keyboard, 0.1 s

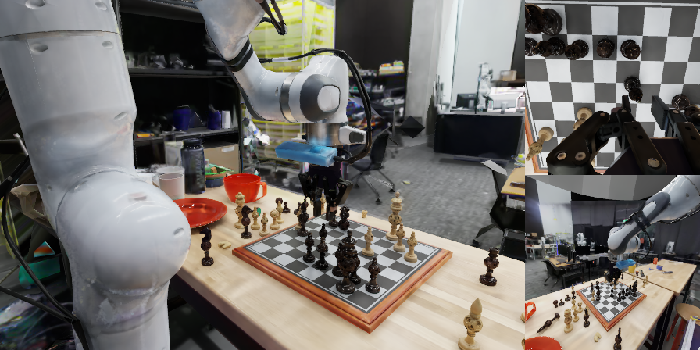R 137 279 711, 0 100 0, -68 0 74, 28. Camera 395, 0 25 97, 100 1 0

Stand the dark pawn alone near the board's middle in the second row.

-
